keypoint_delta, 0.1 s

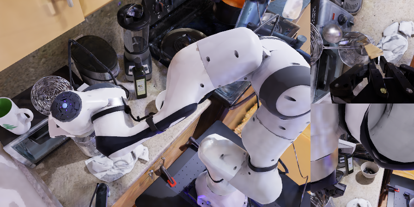R -224 757 321, -10 97 24, 82 22 -53, 20. Camera 1013, 1 86 50, 100 -1 0

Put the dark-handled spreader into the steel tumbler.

R501505499497499498489499504
